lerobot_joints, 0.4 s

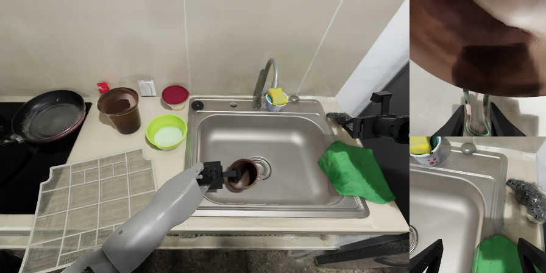R joints -28 -82 49 104 -86 -26 -12, 601 -462 177, 71 11 -70, 16 -99 0, 74. L joints 12 23 -45 -94 -39 35 46, 517 -6 -65, 40 -32 -86, -91 -8 -40, 25. Torso joints -96. Base. Head 0 54. Camera 160 60 712, 58 -1 -81, 0 -100 1
{"right_j1.pos": -28.3, "right_j2.pos": -82.0, "right_j3.pos": 49.0, "right_j4.pos": 103.8, "right_j5.pos": -86.5, "right_j6.pos": -25.7, "right_j7.pos": -12.3, "right_grip.pos": 82, "left_j1.pos": 12.5, "left_j2.pos": 23.4, "left_j3.pos": -45.3, "left_j4.pos": -93.8, "left_j5.pos": -38.5, "left_j6.pos": 35.3, "left_j7.pos": 45.8, "left_grip.pos": 28, "t1.pos": -96.2, "forward.pos": 0.0, "left.pos": 0.0, "turn_left.pos": 0.0, "pan.pos": 0.0, "tilt.pos": 54.1}

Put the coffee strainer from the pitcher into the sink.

{"right_j1.pos": -28.3, "right_j2.pos": -82.0, "right_j3.pos": 49.0, "right_j4.pos": 103.8, "right_j5.pos": -86.5, "right_j6.pos": -25.7, "right_j7.pos": -12.3, "right_grip.pos": 83, "left_j1.pos": 13.1, "left_j2.pos": 24.1, "left_j3.pos": -45.5, "left_j4.pos": -97.6, "left_j5.pos": -38.5, "left_j6.pos": 38.0, "left_j7.pos": 49.5, "left_grip.pos": 56, "t1.pos": -96.2, "forward.pos": 0.0, "left.pos": 0.0, "turn_left.pos": 0.0, "pan.pos": 0.0, "tilt.pos": 54.0}
